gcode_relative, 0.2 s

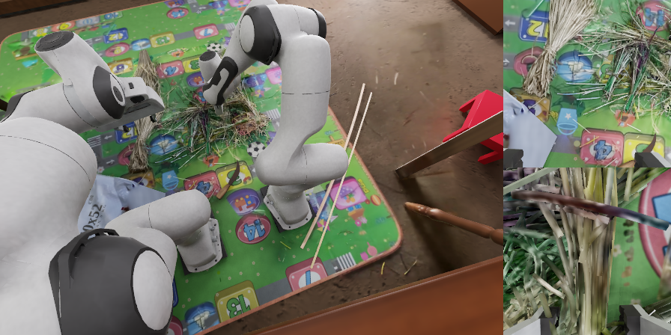R 558 -104 30, -3 -1 -100, 96 -26 -3, 47. L 334 199 334, 3 -2 -100, 2 -100 2, 78. Camera -139 6 860, 34 -14 -93, -39 -92 0

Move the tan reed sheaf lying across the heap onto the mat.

T1 G91 G1 X0.2 Y-0.4 Z0.3 A0.1 B0.1 C0.0 S48.6
